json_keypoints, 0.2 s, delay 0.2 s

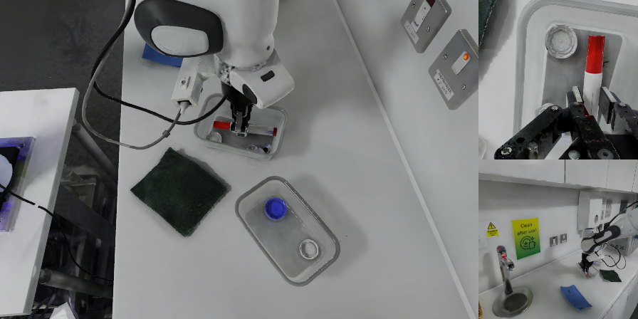R 629 8 24, 0 0 -100, 21 98 0, 24. Camera 598 -340 555, 3 45 -89, 100 -7 0
{"arm": {"points": [628.5, 7.7, 144.1, 624.3, -13.9, 24.1, 633.8, 29.4, 24.1]}}

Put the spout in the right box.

{"arm": {"points": [633.1, 2.7, 186.8, 620.4, -25.8, 67.6, 645.7, 23.9, 66.1]}}
